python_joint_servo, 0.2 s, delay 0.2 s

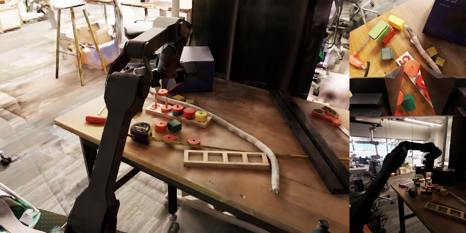R joints 8 132 132 -68 -19 -38, 513 127 85, 30 36 -88, 76 -64 -1, 33. Camera -299 -334 519, 77 40 -50, 46 -89 0
arm.servo_j([0.137, 2.304, 2.296, -1.191, -0.328, -0.668])
arm.gripper.move(0.033)

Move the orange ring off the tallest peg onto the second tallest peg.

arm.servo_j([0.123, 2.302, 2.281, -1.186, -0.339, -0.694])
arm.gripper.move(0.026)
